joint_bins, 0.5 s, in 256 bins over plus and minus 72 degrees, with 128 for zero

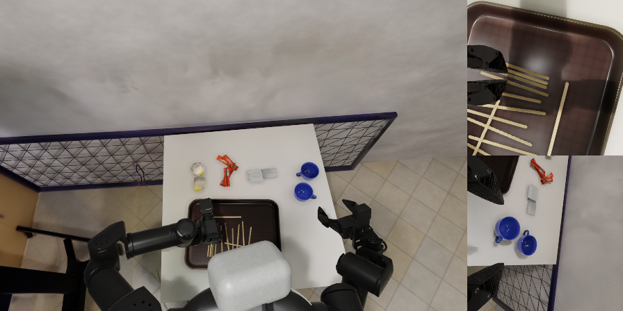R joints 18 -7 -29 -152 19 71 60, 377 -351 245, 79 19 -59, 24 -97 1, 92. L joints -55 46 -93 -113 140 5 74, 291 112 33, 1 1 -100, 16 -99 -1, 9. Camera 73 20 1316, 44 -1 -90, -4 -100 -1

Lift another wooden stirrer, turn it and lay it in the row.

128 128 128 128 128 128 128 255 139 117 131 122 125 78 137 38
